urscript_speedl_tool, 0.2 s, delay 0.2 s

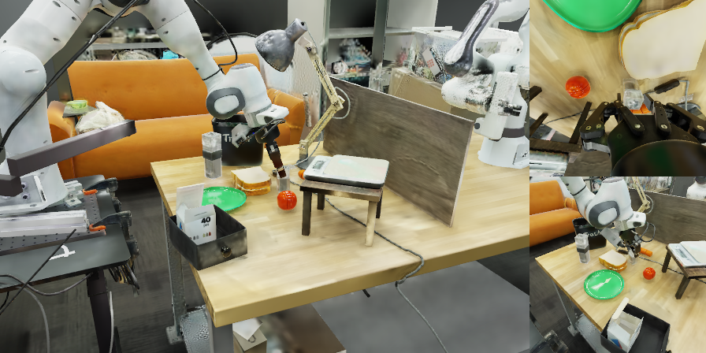R 51 508 1301, 33 94 2, -8 1 100, 55. Camera 576, 0 38 93, 100 0 0

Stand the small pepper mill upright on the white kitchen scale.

speedl(in_tool([-0.001, 0.001, -0.002, 0.00, 0.01, -0.01]), a=5)
rq_move(196)
